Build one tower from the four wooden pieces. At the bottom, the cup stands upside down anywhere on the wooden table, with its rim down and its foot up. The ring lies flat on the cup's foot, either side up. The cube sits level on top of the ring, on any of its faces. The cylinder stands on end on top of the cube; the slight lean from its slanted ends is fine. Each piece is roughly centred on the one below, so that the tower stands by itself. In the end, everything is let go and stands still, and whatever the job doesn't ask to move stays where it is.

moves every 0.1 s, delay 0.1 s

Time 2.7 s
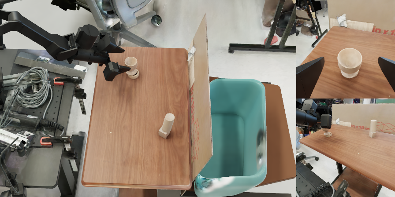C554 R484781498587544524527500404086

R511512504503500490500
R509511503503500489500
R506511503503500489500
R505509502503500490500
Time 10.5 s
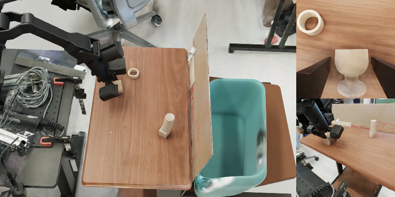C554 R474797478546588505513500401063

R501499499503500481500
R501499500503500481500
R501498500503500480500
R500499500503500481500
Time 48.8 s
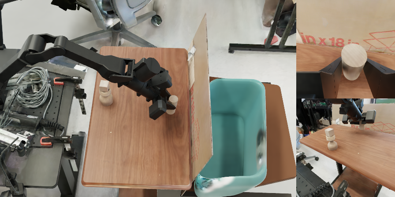C554 R522785454576565494503487401028

R462468515
R454467516
R447468516500501501500
R441473515
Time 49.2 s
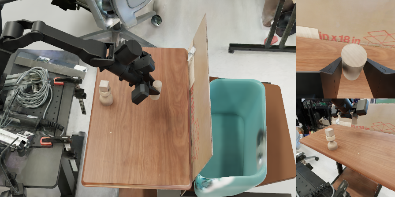C554 R505771461576565494503486401028

R438478513
R439485511
R442491509
R448496506
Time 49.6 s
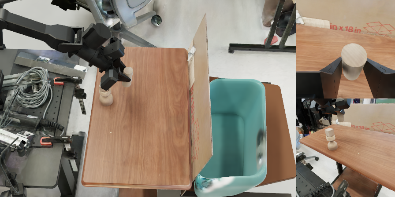C554 R478763466576565493503486401028

R456500504
R467502502
R480502501
R492500500
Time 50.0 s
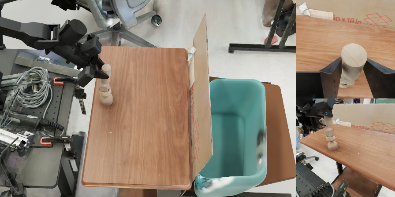C554 R466764467576565493503486401028

hold
hold
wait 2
R500504500
R500513500
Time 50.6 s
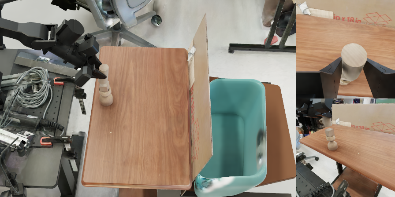C554 R466764467576565493503486401028

R500517500
R500510500
R500503500
hold
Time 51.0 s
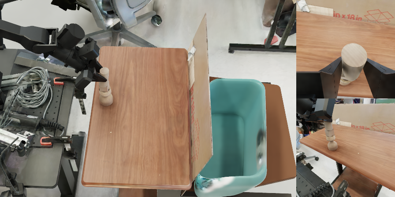C554 R466768467576565493503486401028

hold
hold
R500500500501500500524
R500500500501500500524
R500500500501500500515
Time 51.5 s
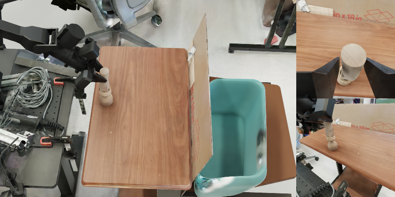C554 R466768467576565493502487401055

hold
R496496500
R493492501
R491490501500500500520
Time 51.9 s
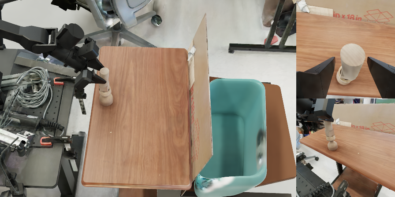C554 R464766467576565493503487401056

R492489502500500500520
R492488502500500500509
R491488501
R491489500
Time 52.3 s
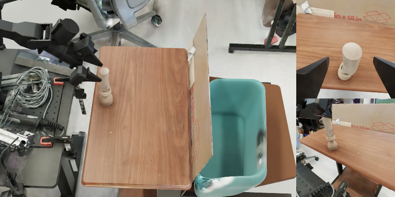C554 R461762468576565493503487401070

R491489501
R492488501
R492488501
R492489501
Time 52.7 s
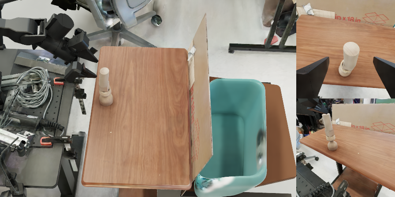C554 R458757468576565493503487401070

R491488501
R495493500
R498498500
hold
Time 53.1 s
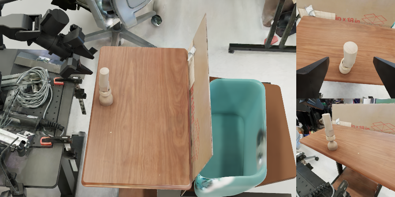C554 R456755468576565493503487401070

hold
hold
hold
hold
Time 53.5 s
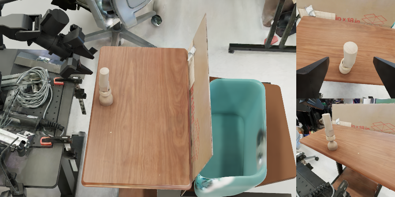C554 R456755468576565493503487401070

hold
hold
hold
hold
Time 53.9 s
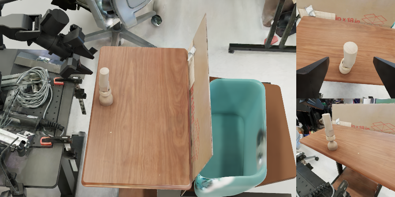C554 R456755468576565493503487401070

hold
hold
hold
hold
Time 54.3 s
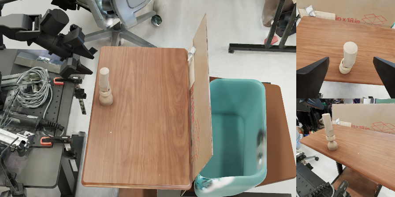C554 R456755468576565493503487401070

done
